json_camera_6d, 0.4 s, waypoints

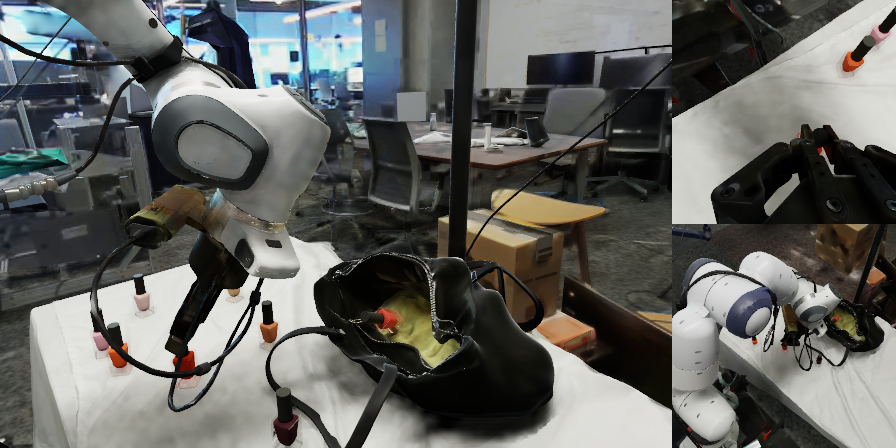R -204 150 606, -50 81 29, 4 -32 95, 17. Camera 421, -4 -95 -31
{"arm": {"position": [-0.204, 0.150, 0.606], "rotation": [-0.864, -0.487, -0.129, 0.037, -0.316, 0.948], "gripper": 0.017}}

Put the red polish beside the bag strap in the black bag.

{"arm": {"position": [-0.084, 0.104, 0.589], "rotation": [-1.000, -0.016, 0.020, 0.024, -0.312, 0.950], "gripper": 0.000}}
